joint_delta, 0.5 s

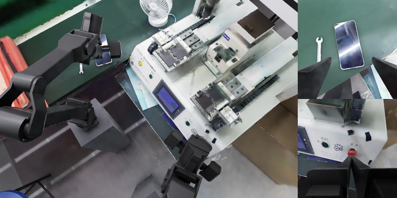R joints 28 69 24 -3 10 11, 276 -99 126, 65 15 -74, 23 -97 0, 0. L joints 40 68 36 -31 -10 -19, 185 405 143, 23 42 -88, 87 -48 0, 84. Camera 112 -43 797, 18 25 -95, 82 -58 0

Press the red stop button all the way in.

R490527503527490489500 L500500500500500500501
